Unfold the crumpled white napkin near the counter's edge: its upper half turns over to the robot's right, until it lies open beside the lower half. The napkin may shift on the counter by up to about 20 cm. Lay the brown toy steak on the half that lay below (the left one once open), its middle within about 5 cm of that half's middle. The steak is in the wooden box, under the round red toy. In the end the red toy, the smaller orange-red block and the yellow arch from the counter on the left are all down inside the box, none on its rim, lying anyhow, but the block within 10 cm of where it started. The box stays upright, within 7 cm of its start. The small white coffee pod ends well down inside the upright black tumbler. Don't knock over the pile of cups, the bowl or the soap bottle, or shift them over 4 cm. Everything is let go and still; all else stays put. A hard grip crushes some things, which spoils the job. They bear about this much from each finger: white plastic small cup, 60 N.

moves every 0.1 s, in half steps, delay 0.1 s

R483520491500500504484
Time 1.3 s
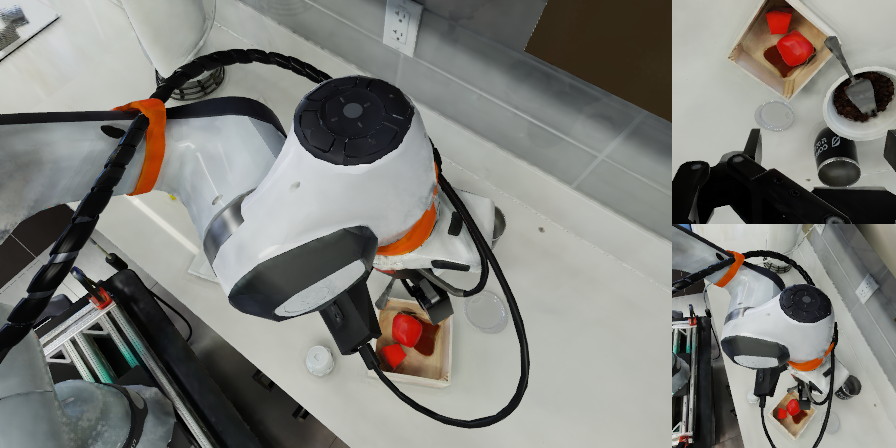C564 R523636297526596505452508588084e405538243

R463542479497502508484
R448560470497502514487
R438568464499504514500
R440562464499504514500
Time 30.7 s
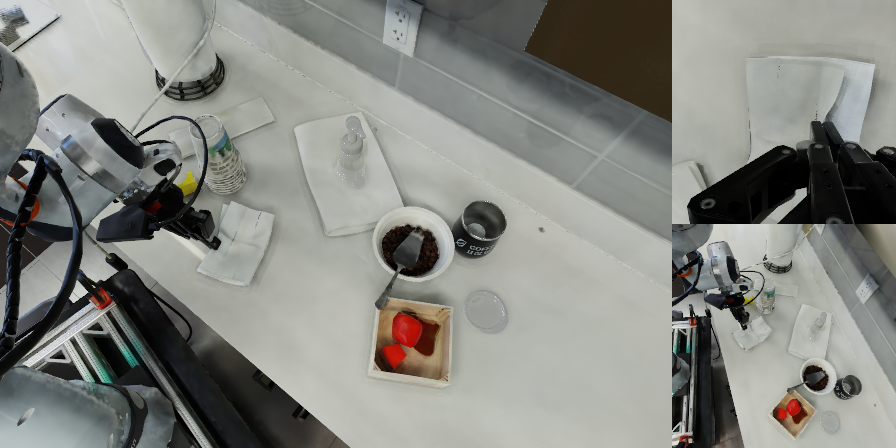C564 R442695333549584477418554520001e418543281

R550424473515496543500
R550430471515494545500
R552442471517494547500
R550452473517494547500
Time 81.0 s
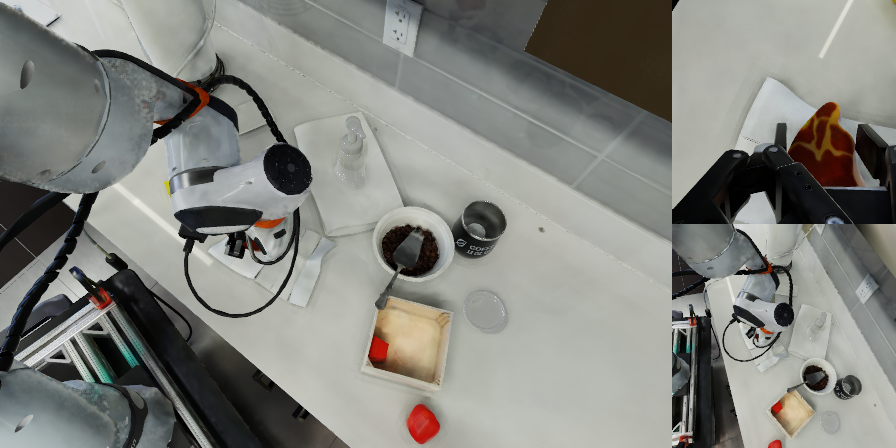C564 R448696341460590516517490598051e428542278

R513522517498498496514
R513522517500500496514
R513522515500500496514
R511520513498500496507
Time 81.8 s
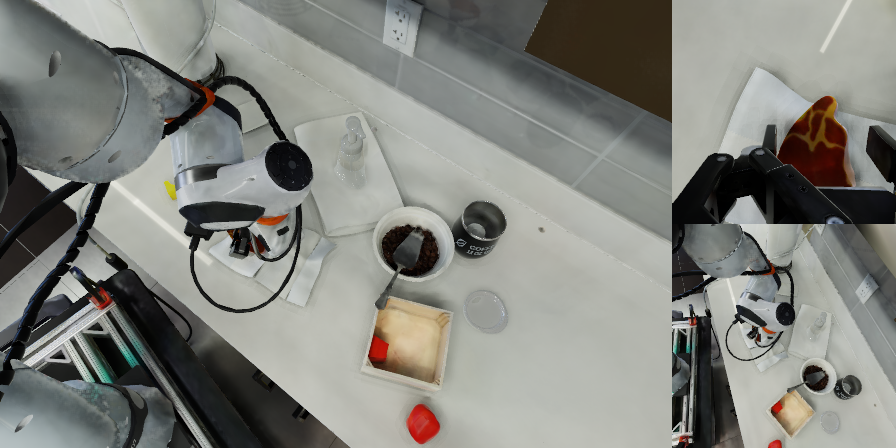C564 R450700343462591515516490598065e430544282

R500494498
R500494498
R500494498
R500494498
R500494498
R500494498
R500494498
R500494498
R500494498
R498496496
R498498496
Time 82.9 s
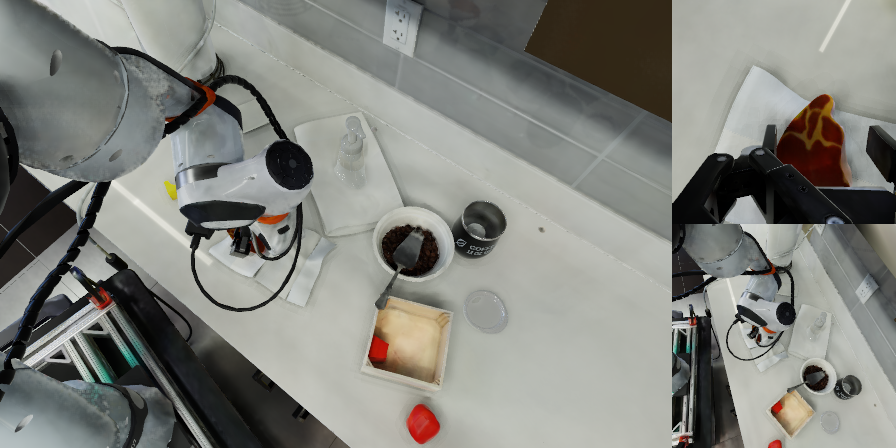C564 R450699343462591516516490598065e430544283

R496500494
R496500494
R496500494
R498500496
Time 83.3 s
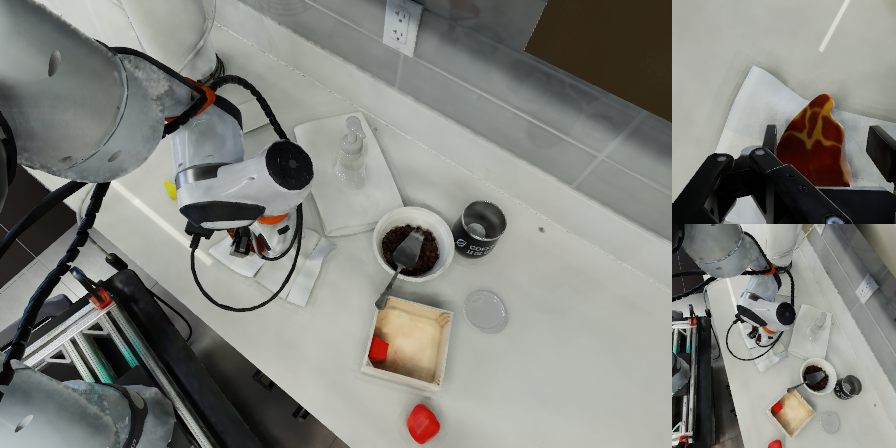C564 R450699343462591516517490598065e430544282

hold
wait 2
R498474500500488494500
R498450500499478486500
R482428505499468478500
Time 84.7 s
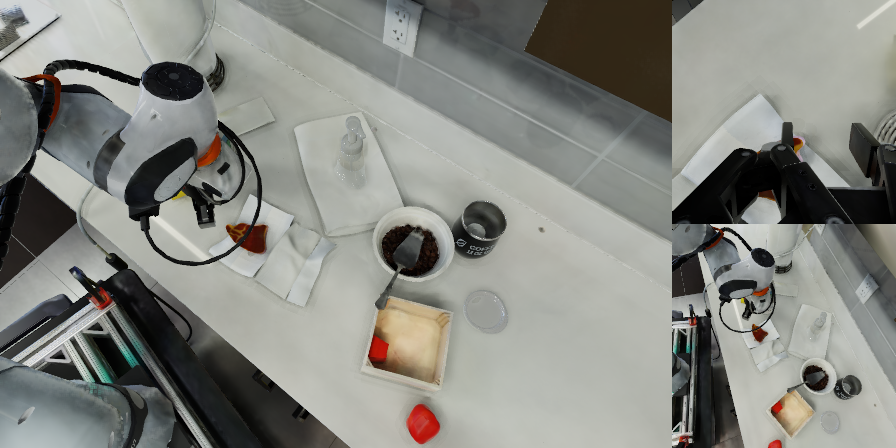C564 R436684346486599501472495596042e418538265

R429496539500466476500
R418498553501470480500
R430500551501478488500
R439506570500486494500
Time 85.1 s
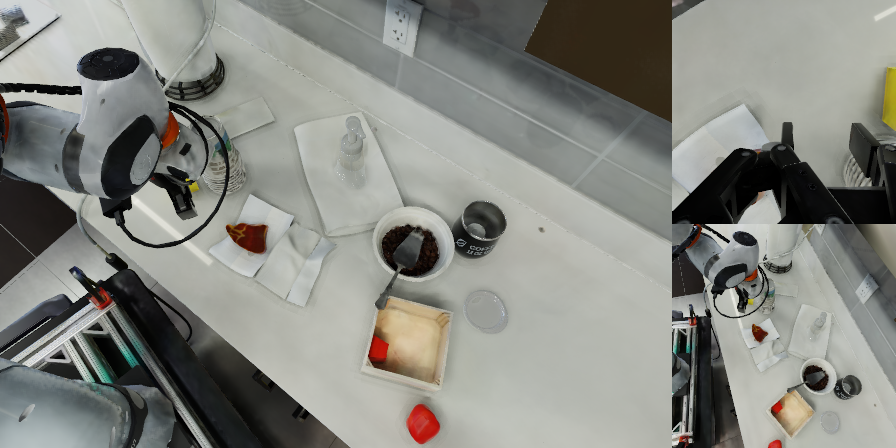C564 R427684349498600500457500590042e415538265

R450514581500492498500
R454522585
R456528581
R461530568
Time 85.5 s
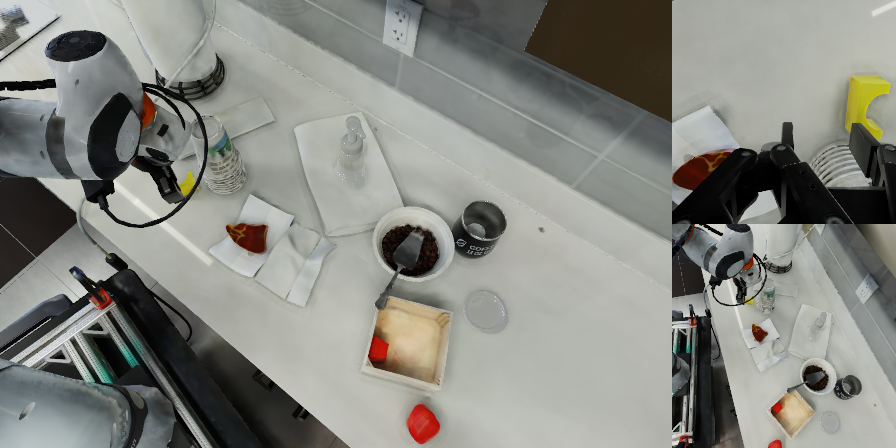C564 R421682357501600501454499589042e415539269

R470536556
R477540547
R481540541
R483540537
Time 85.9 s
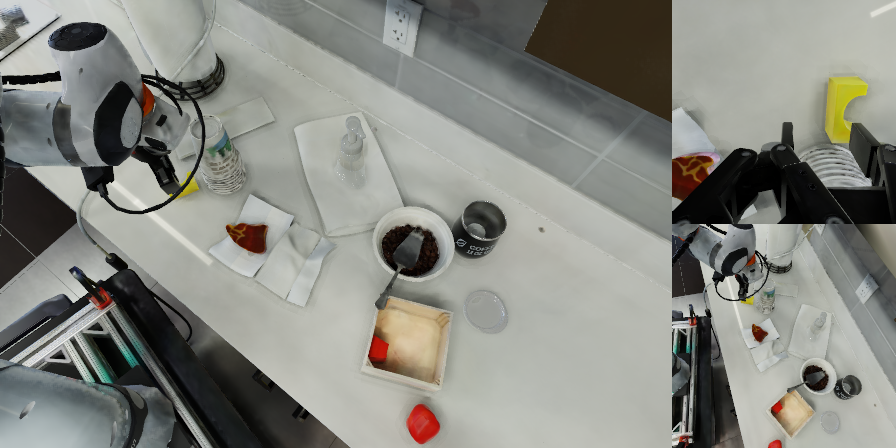C564 R419685362501600501454500589042e416540275

R484538535
R484536535
R486534535
R486534533
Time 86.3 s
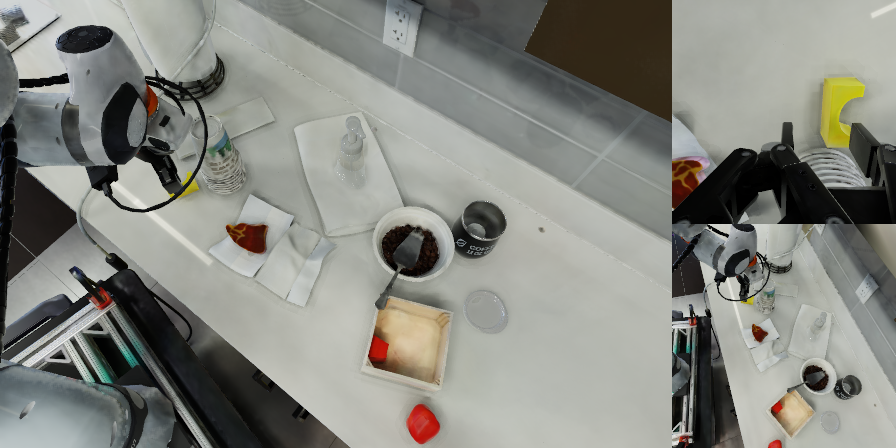C564 R418688364501600500454500589042e417542279

R486530531
R486524527
R488520525
R488518523
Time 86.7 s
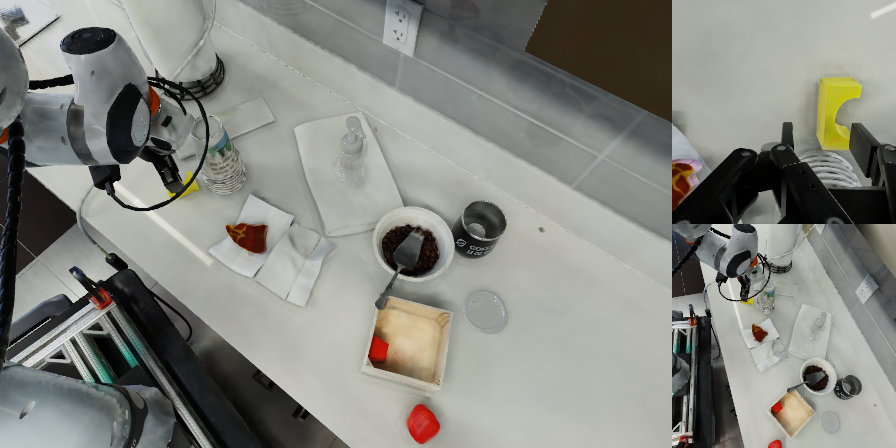C564 R418690365501600500454500589042e417543282

R489518521
R489518519
R489518517
R493514514
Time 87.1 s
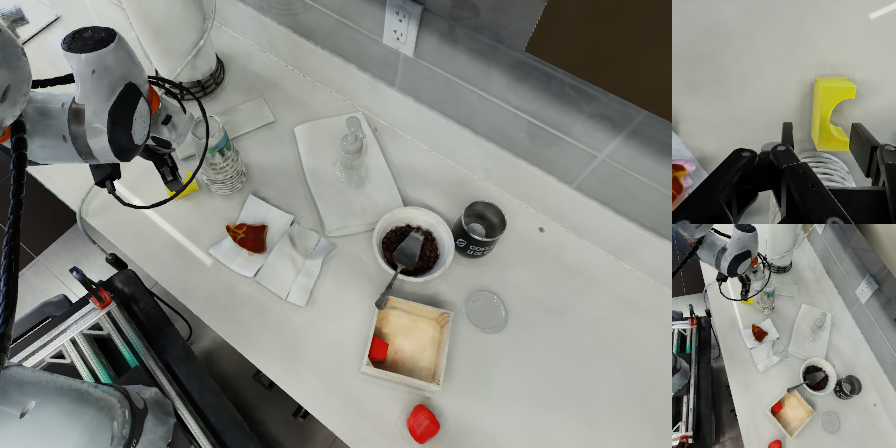C564 R417691367500600500453500588042e418543283

R497508508
hold
hold
R500494498
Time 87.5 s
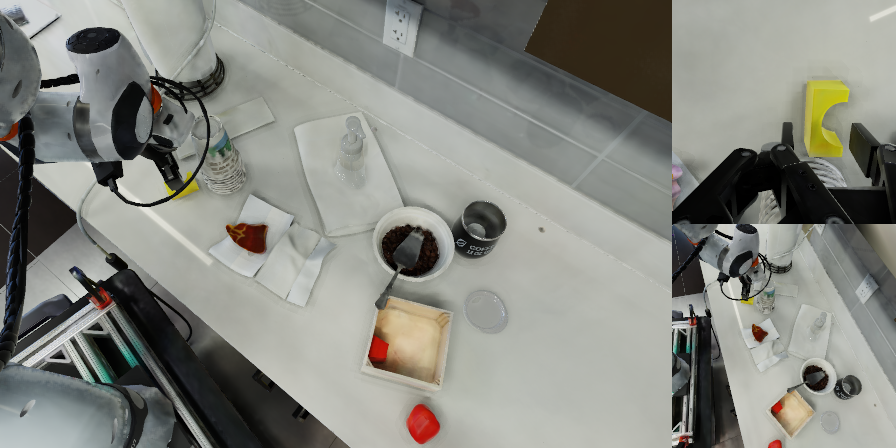C564 R417693368500600500453500588042e418545286

R500494496
R500494496
R500494496
R500494496
R500494496
R500494496
R500496496
R500496494
R500498494
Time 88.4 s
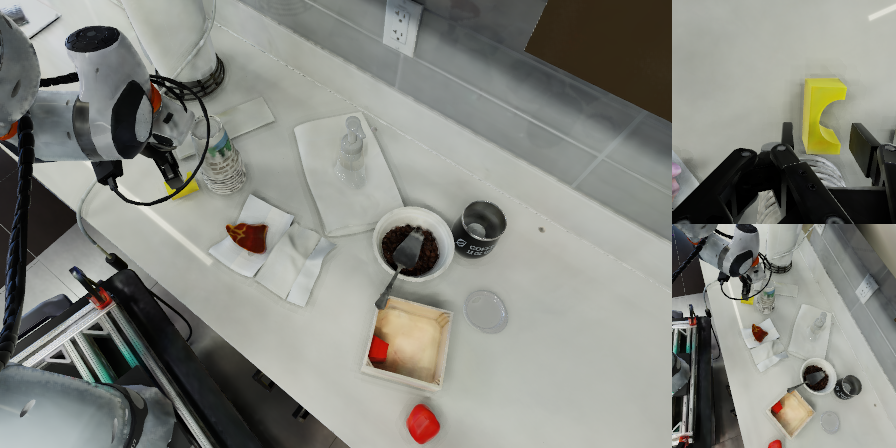C564 R417692369500600500453500588042e418544286

R499500492
R499500492
R498502494
hold
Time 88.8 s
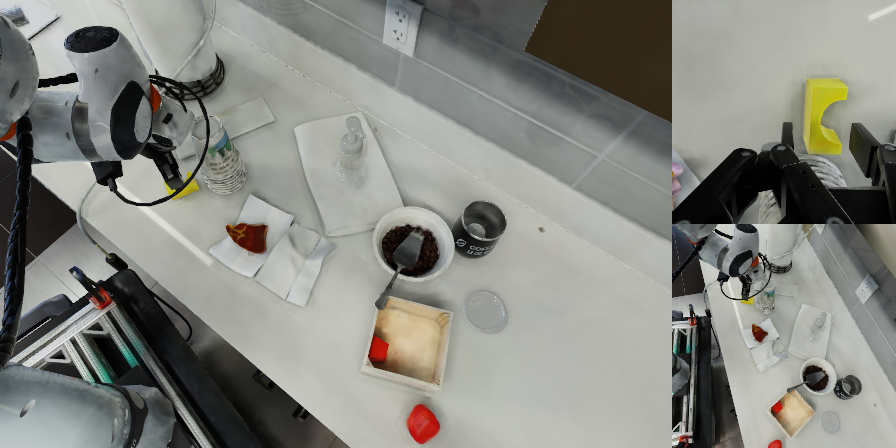C564 R417692368500600500453500588042e418544286

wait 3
R500512502
R500524502
R500532502
R500534504
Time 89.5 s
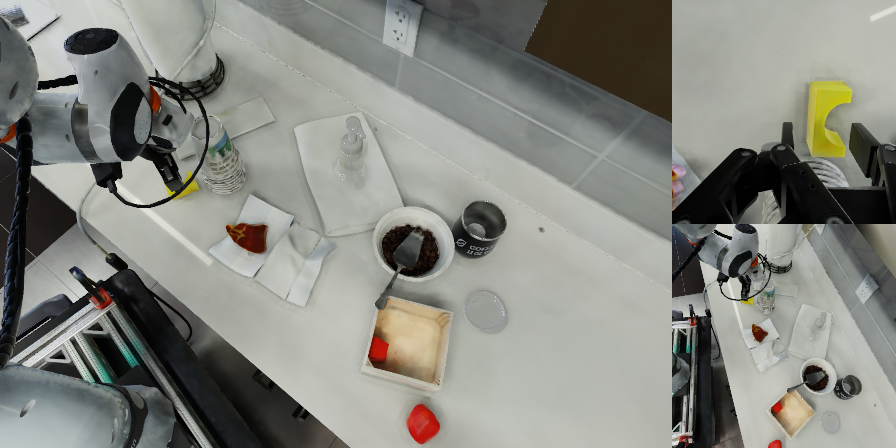C564 R417692367500600499452501588042e418544286

R499536508
R499538510
R501538512
R501538512
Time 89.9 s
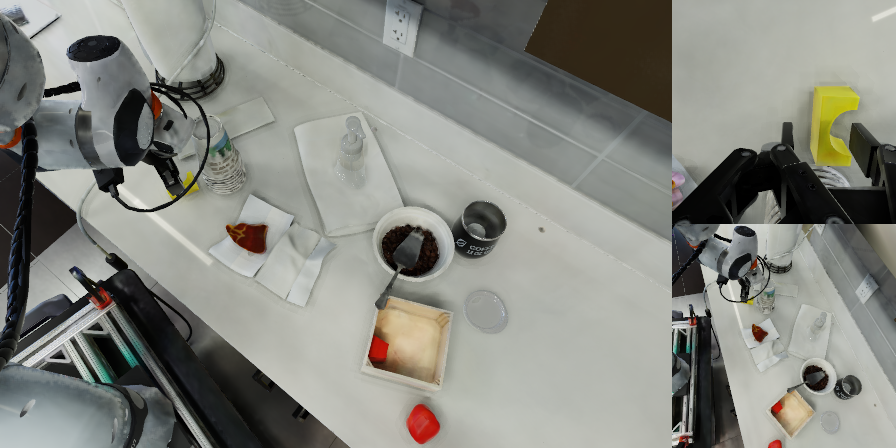C564 R416695367500600499452501588042e418545288

R501538512
R501532512
R501526512
R501520514
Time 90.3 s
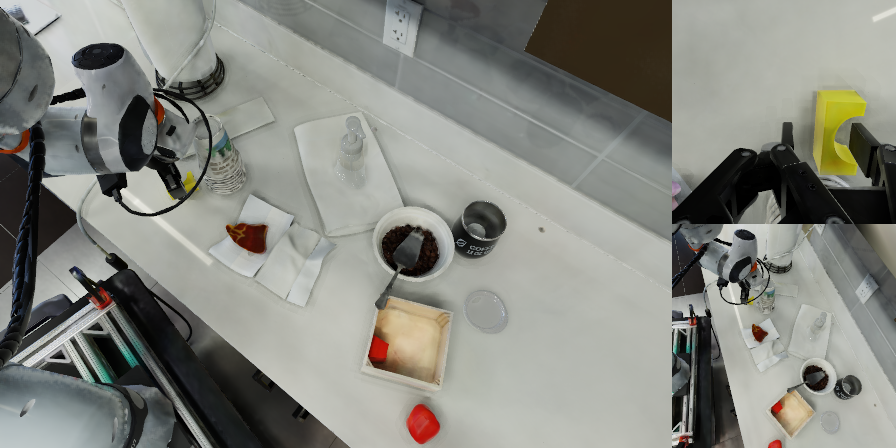C564 R416698366500600499452501588042e419546290

R501518514
R501514514
R499512512500500500460
R499506510500498500460
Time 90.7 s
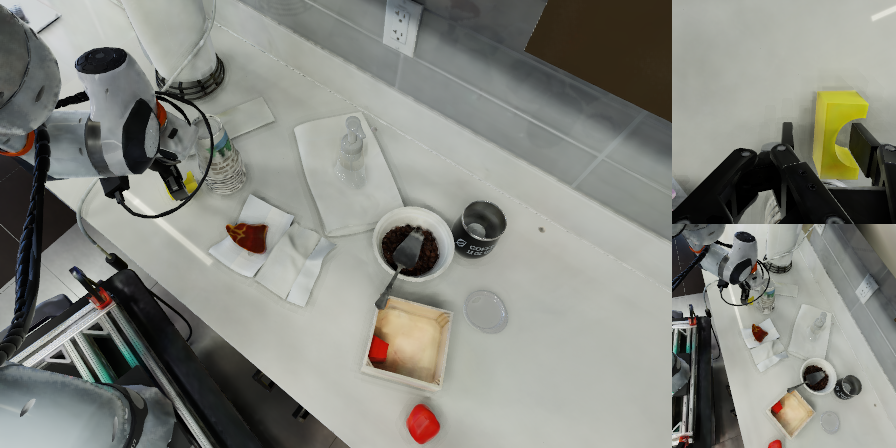C564 R417700367500600500452500588041e419547292

R499502508500498500461
R500500504500500500471
R500498500500500500480
R500498498500500500487
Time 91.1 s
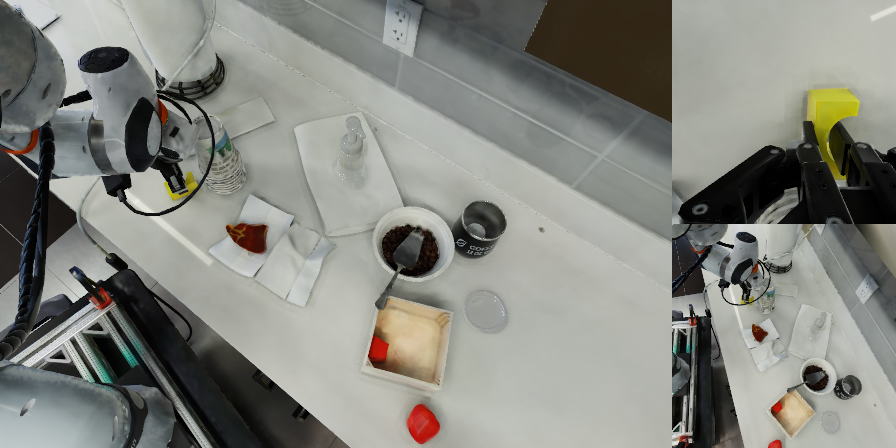C564 R417701368500600500452500588013e419548293

R500498496500500500488
R500498496500500500488
R500498496
R500498496
R500498496
R500498496
R500498496
R500498496
R500498496
R500498496
R500498496
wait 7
R502462500
R502426500
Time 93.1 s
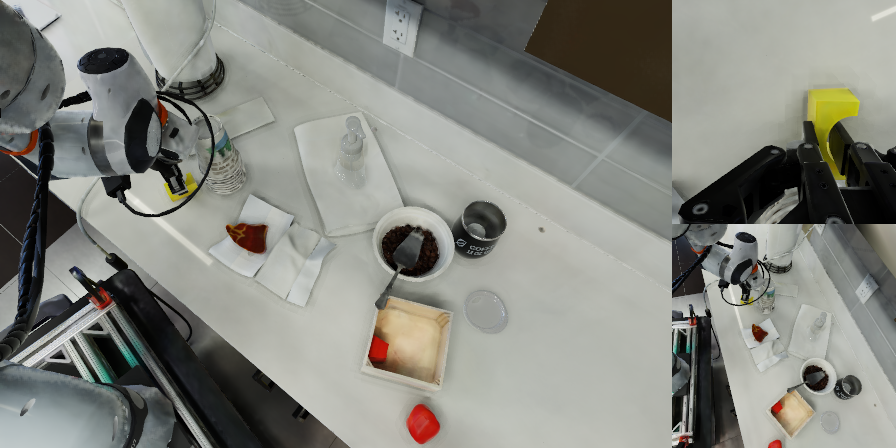C564 R417701368500600500452500588013e419547292

R514394473
R524374441
R536390414
R541414401
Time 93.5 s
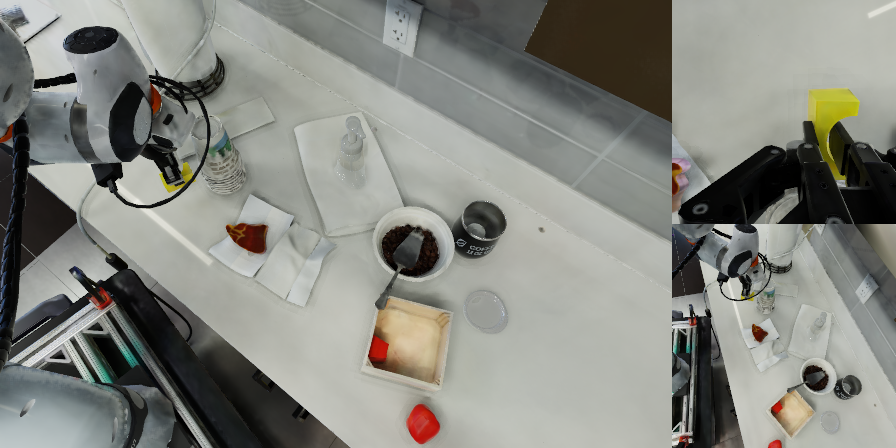C564 R419688366500600501453499588013e417543282

R543438397
R532462418
R537468424
R543470427
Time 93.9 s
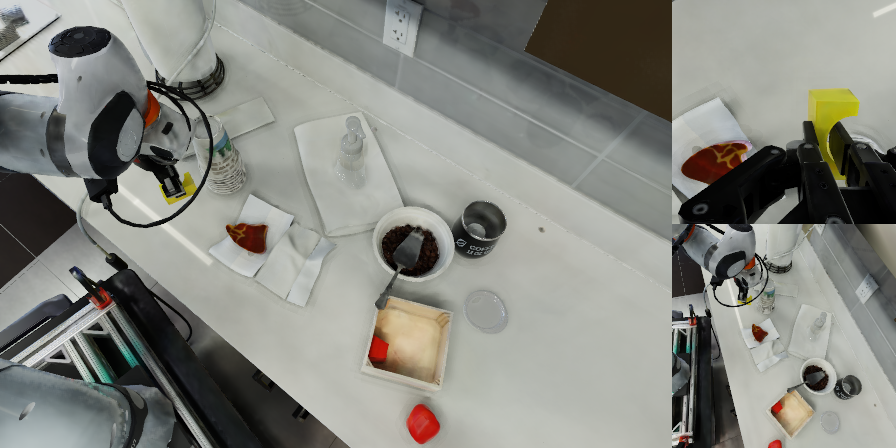C564 R424680353501600501453500588013e414538264

R553468423
R544470439
R550470441500502502490
R556470444500508502490
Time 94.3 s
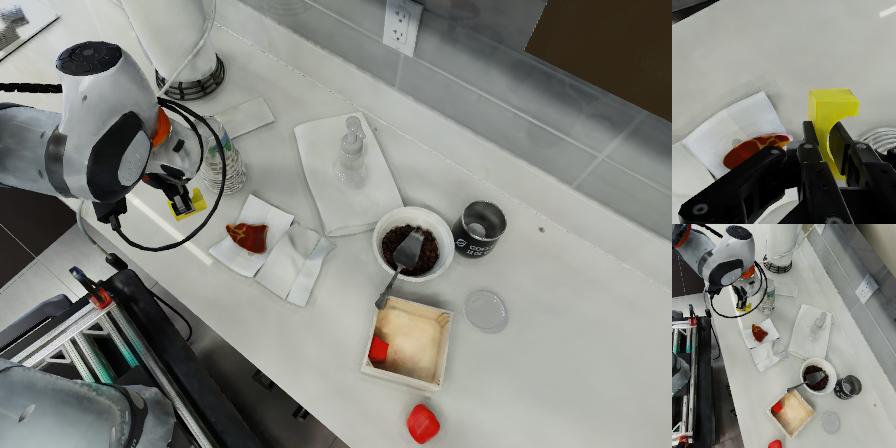C564 R431677344501600500453500588013e413537254

R568472438498512502490
R553476453498508502490
R559478454498510502490
R567480454498512502490
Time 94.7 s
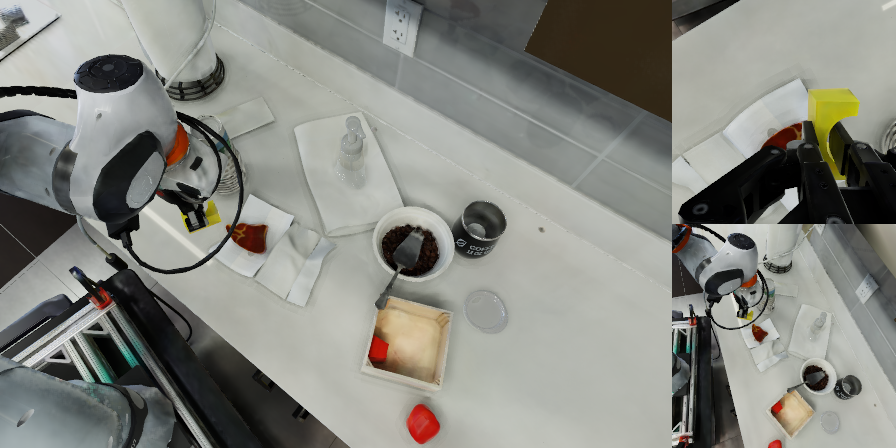C564 R439675336500600501459499591013e411538246

R580480449498514500490
R569482459498510500490
R571482457498510500490
R573482455498512500490
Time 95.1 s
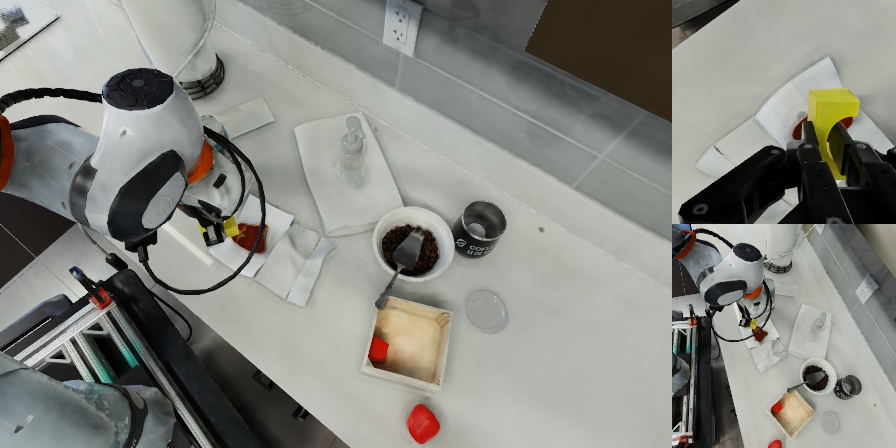C564 R449673330499600501467499594013e410538242

R584480448498512500490
R571482457498510500490
R573482455496510500490
R575482453496510500490
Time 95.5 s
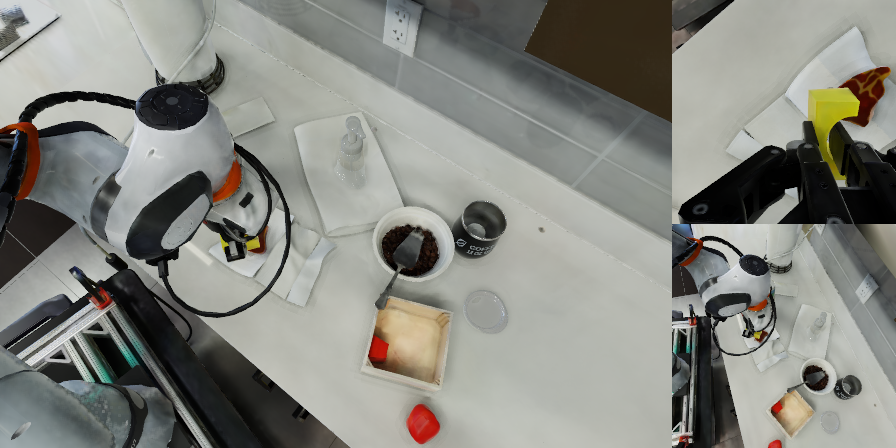C564 R458672324499600502474498597013e409539240

R586480448496512500490
R573480459496508500490
R577478457496510500490
R581476457496510500490
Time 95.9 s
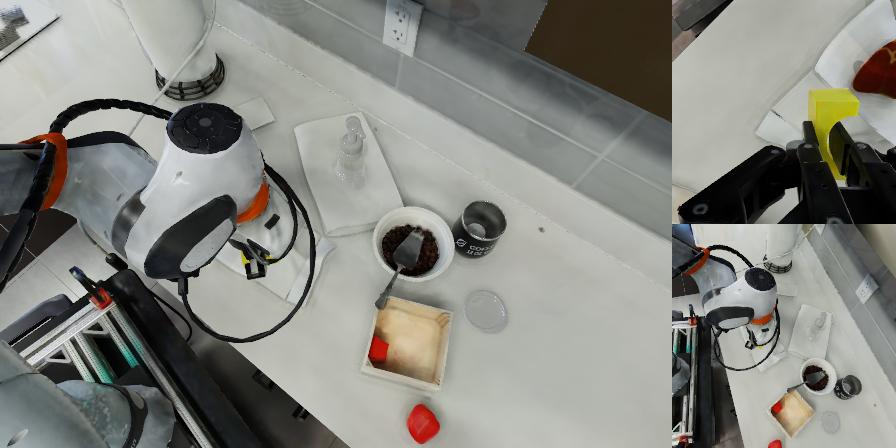C564 R468671317499600502481498598013e408539239

R593476452496512500490
R579478459496510500490
R583478458496510500490
R587480456494510500490
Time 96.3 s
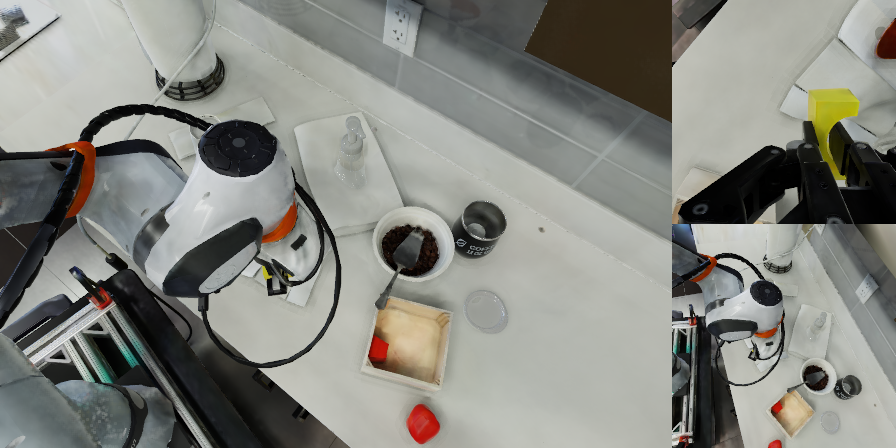C564 R477670311500600503488497599013e408539238

R598480450494512502490
R583484458494510502490
R587488456492510501490
R591488454492510503490
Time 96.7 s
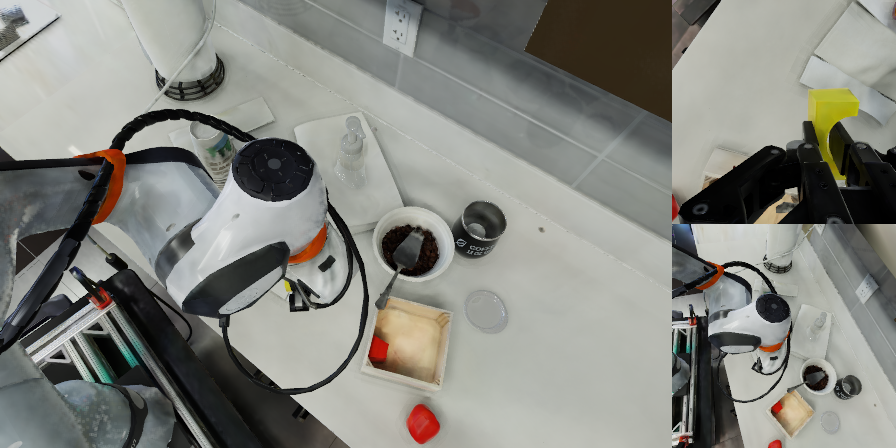C564 R487667305501600504495496600013e409539239

R602488447492512503490
R589490456492510503490
R591492454492514503490
R595492454492516503490
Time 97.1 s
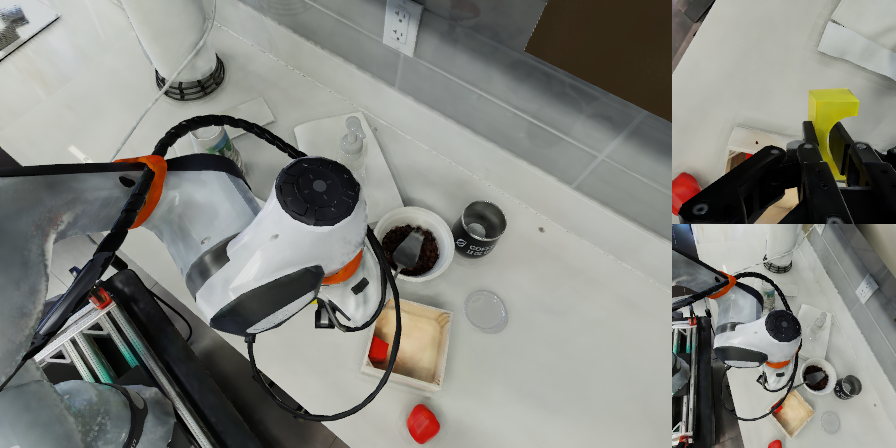C564 R497666299501600504503496600013e411538241

R595492454492518503490
R607498463492516503490
R614504474492512503490
R619510484494510506490
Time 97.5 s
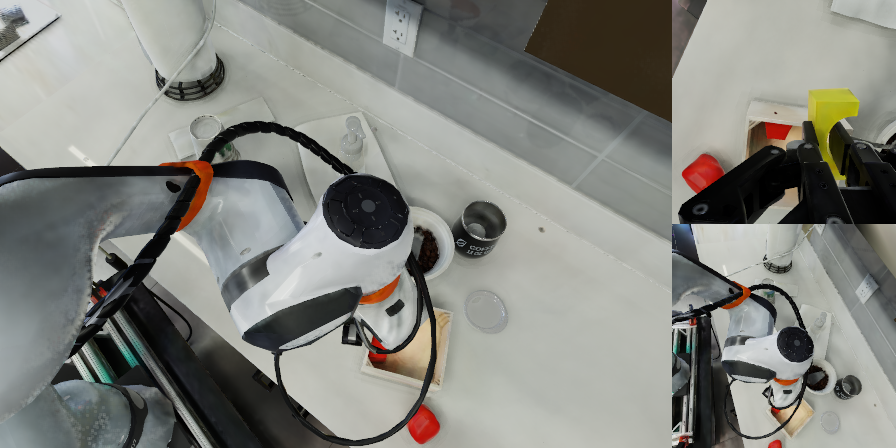C564 R508665293502600503512497599013e416538245

R599512493494508506490
R596530501494508506490
R588542506494508506490
R586548508496508504490
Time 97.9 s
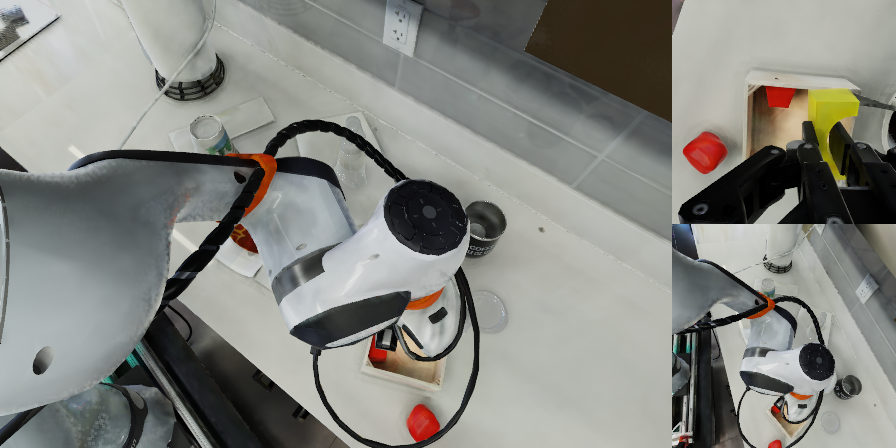C564 R519666292501600502518498598013e425538252

R584548508496506502490
R570538505
R554538504
R542536503
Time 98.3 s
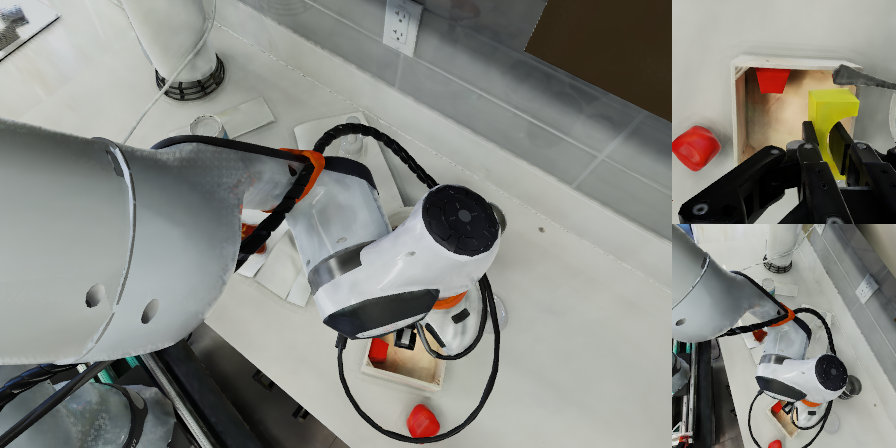C564 R525672293500600501522499598013e433540259

R534534502
R532532502
R530530502
R530530502
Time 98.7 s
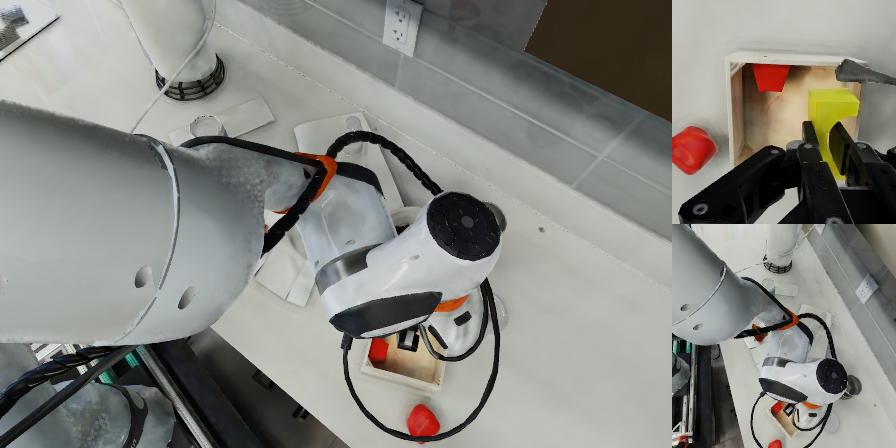C564 R527676293500600500522500597013e436541262

R528528502
R528530502
R526524504
R526518504
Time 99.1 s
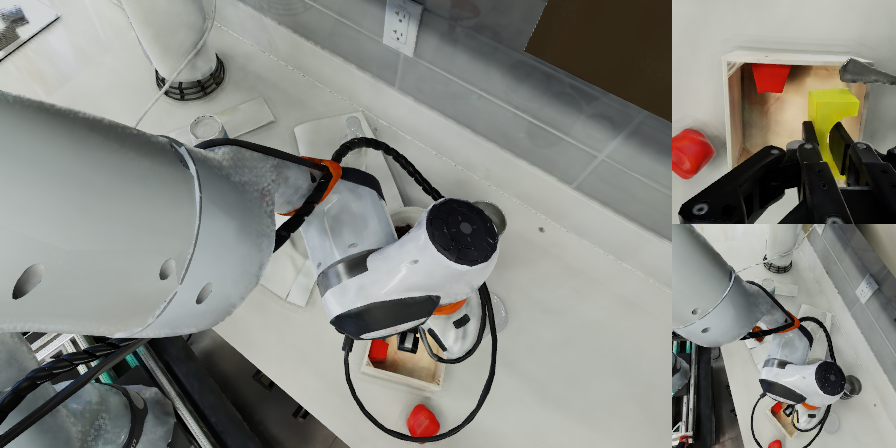C564 R527678293500600500522500597013e438541263

R526514504
R526510504
R526508506
R522508503
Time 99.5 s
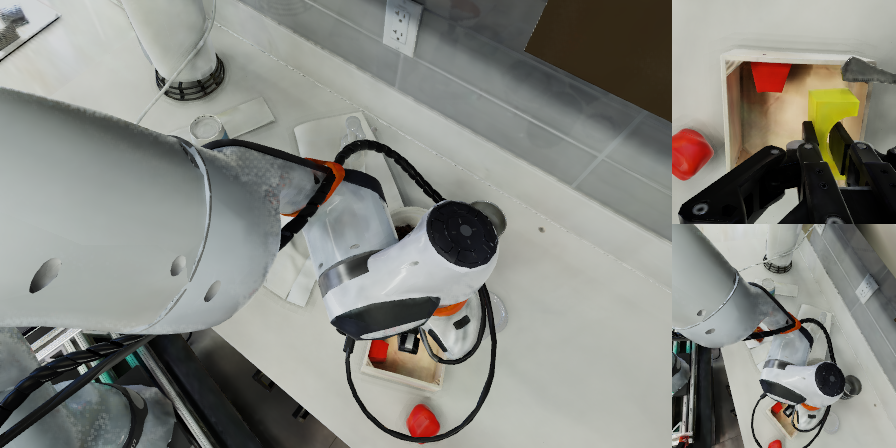C564 R528679293500600500522500598013e439542264

R518508501
R510506501
R504502500
hold
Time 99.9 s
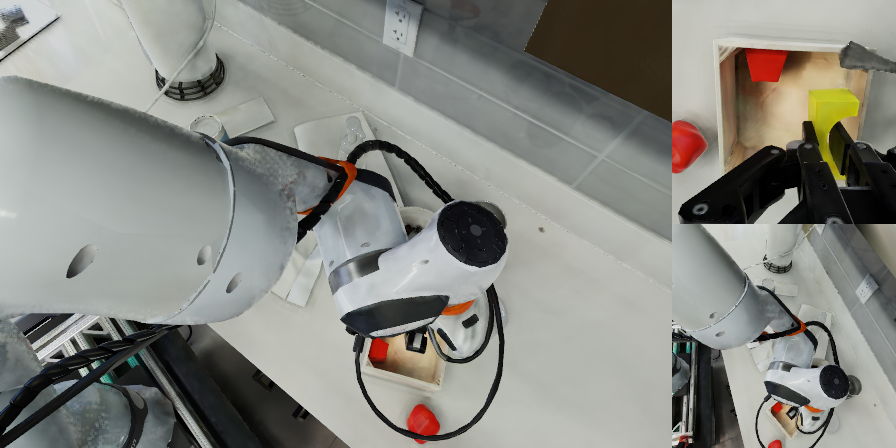C564 R530681294500600500521500598013e441543266

R498496500
R496496500
R496496500
R496496500
R496496500
R496496500
R496496500
R496496500
R496496500
R496496500
R496498500
R494500498
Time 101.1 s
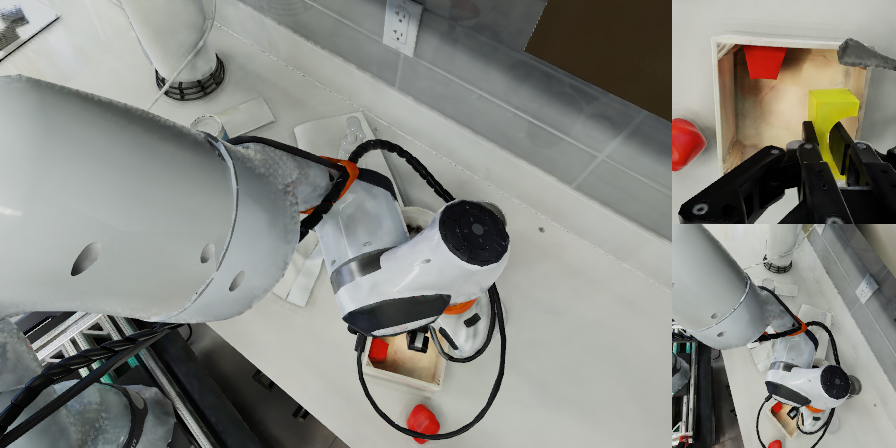C564 R531680294500600500521500598013e442543266

R494500498
R494502498
R494502498
R496500498
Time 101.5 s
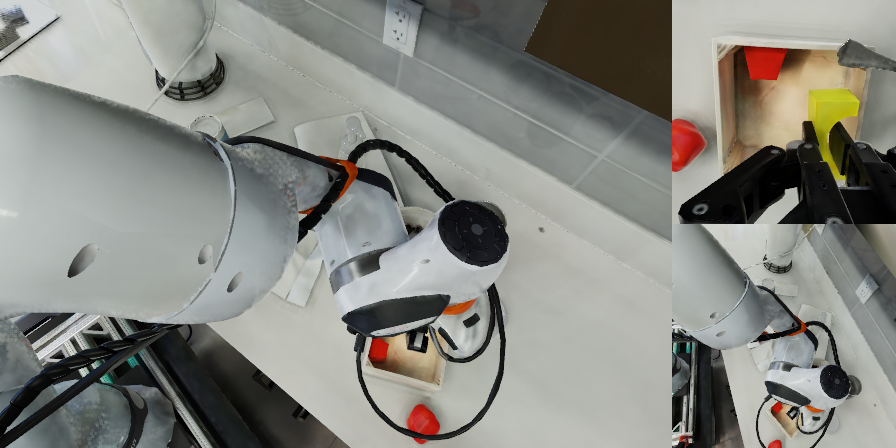C564 R531680294500600500521500598013e441543266

hold
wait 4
R514504495500504500490
R527508492
R535518490500506500490
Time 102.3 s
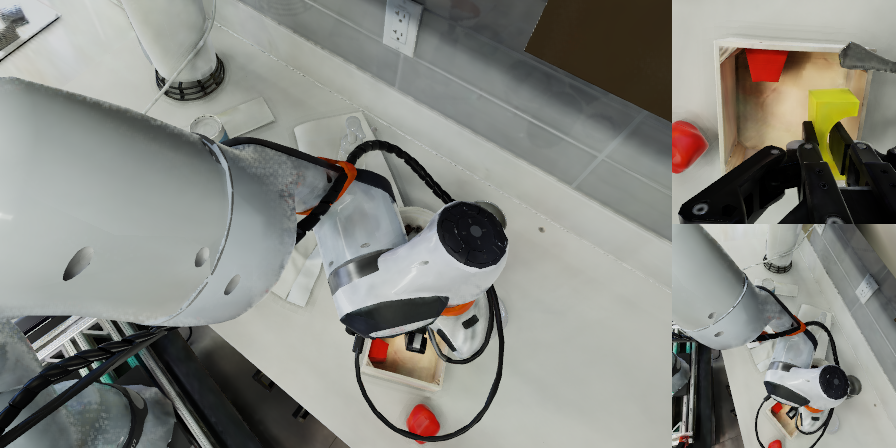C564 R530680293500600500522500598013e441543266

R541526491498506500490
R538548495
R534566500
R528560502
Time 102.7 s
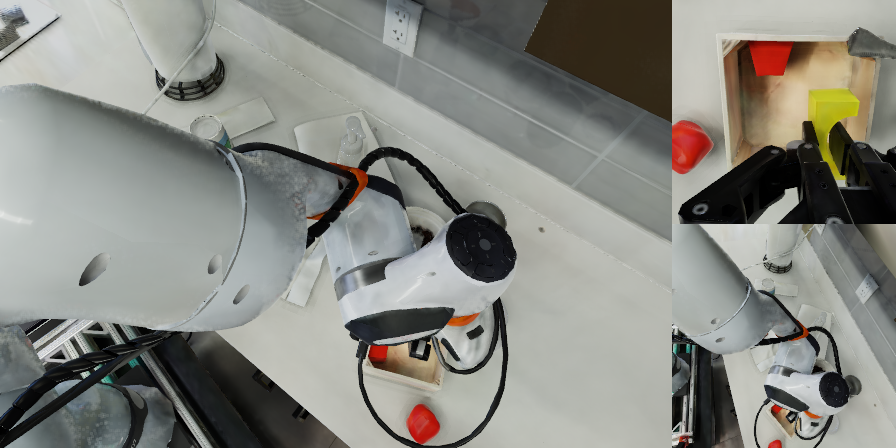C564 R532682291500600501525499597013e443544266

R526562504
R526558506
R526554508
R526544506
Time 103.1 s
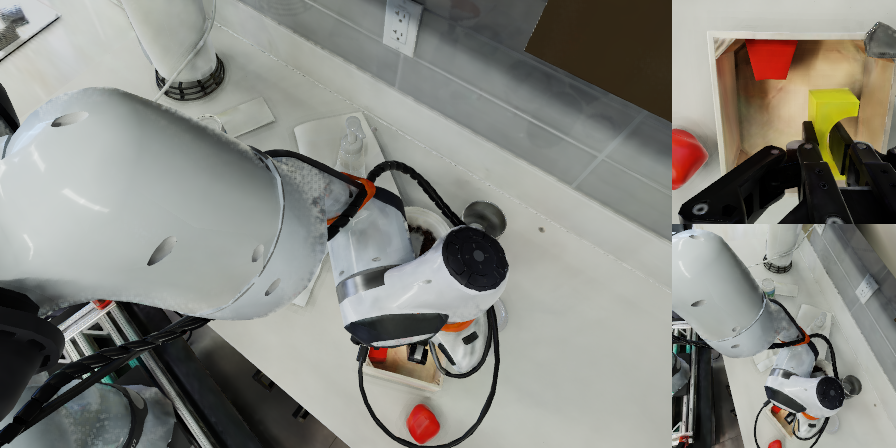C564 R532689291499600501526500597013e447546270

R524540506
R524536506
R524536506
R524536508
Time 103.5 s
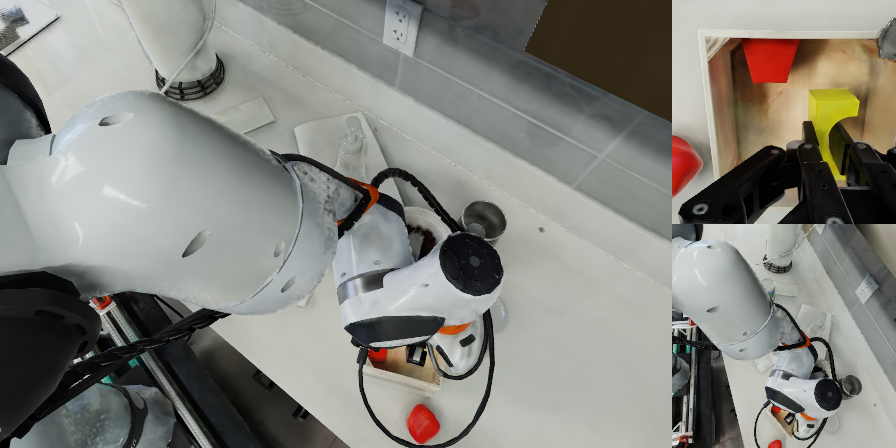C564 R533693291499600500526500597013e450548272

R522538507
R522538507
R522532505
R522526505
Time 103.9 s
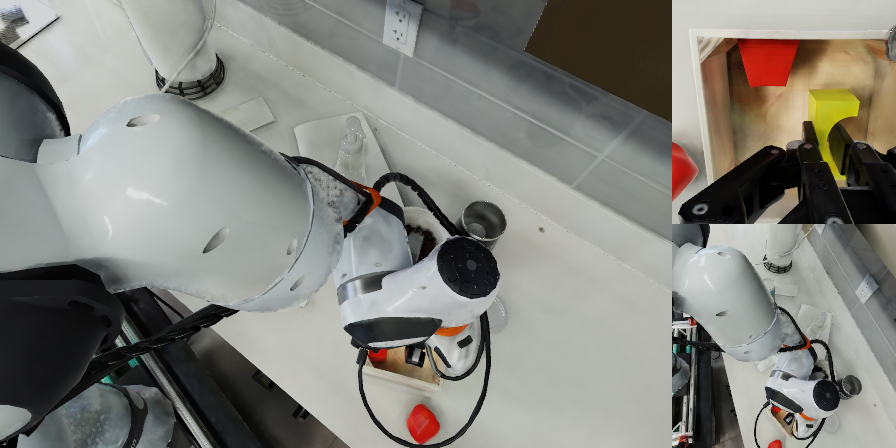C564 R533696291499600500526500597013e452549273

R522520505
R522518505
R522516505
R518516505500498500514
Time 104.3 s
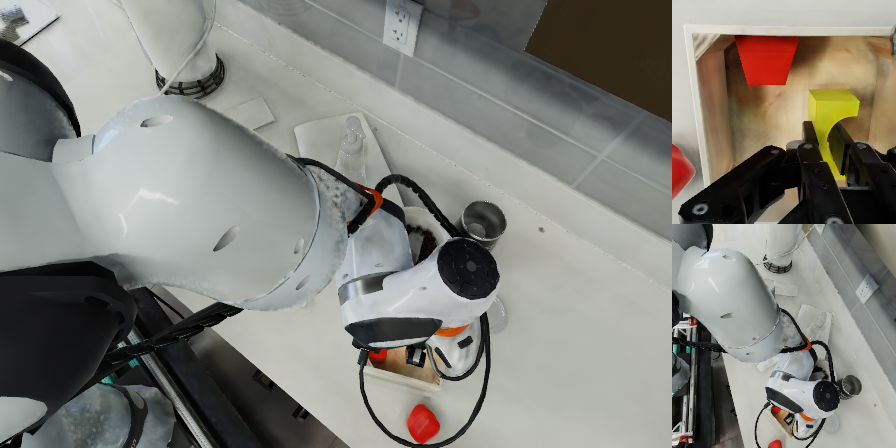C564 R534697291500600500525500597013e453550274

R512514503500500500513
R508508503500500500513
R504502500500500500511
hold
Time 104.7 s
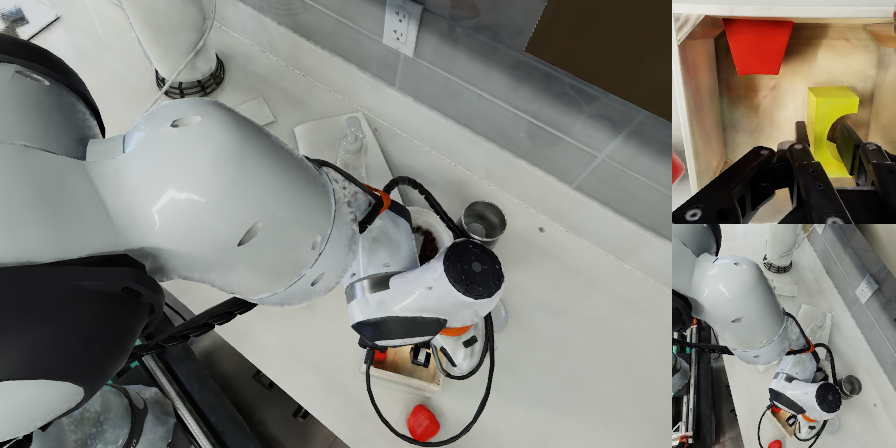C564 R536699292500600500525500597025e455551275

R498496500
R496496500
R494496500
R494496500
R494496500
R494496500
R494496500
R494496500
R494496500
R494496500
R494496500
R494496500
R494498500
R496498500
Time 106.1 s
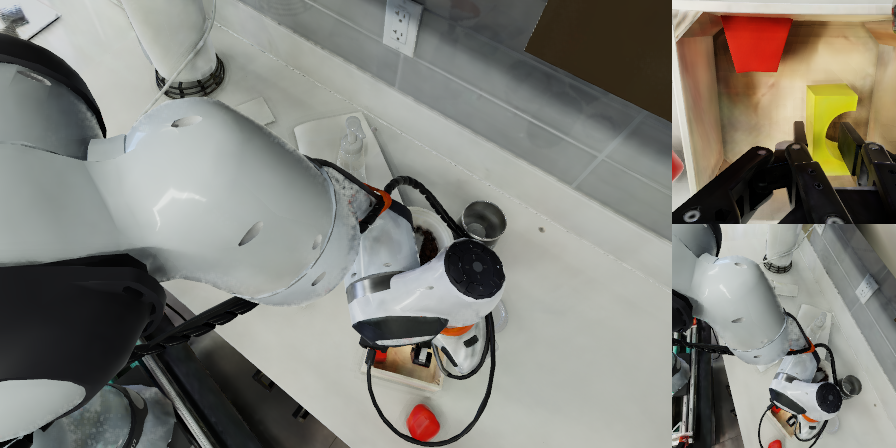C564 R536699292500600500525500597026e455551275

hold
hold
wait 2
R500474500500512500500
R500446500500524500500
